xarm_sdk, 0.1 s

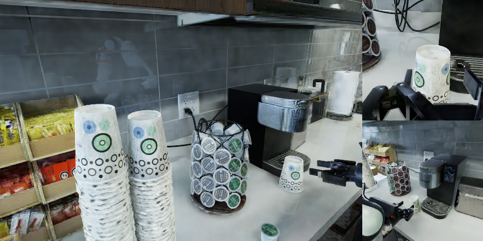R 447 -232 110, 97 16 -19, 16 -99 -1, 72. Camera 147 495 514, 80 -51 -32, -54 -84 -4
arm.set_servo_cartesian([446.5, -232.1, 109.5, -177.2, -79.0, 6.4])
arm.set_gripper_position(695)

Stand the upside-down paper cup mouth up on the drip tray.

arm.set_servo_cartesian([488.7, -224.5, 101.2, -179.2, -79.4, 9.2])
arm.set_gripper_position(696)
